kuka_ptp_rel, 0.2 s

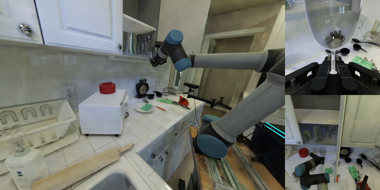R joints -196 -113 116 -146 -127 23, 421 -130 423, 47 -75 -47, -85 -53 1, 8. Camera 252 633 429, 30 -90 -31, -94 -33 6

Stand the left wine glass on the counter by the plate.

PTP_REL {A1 1.24, A2 0.42, A3 6.13, A4 -4.05, A5 -3.36, A6 3.80}
GRIP(0.0)
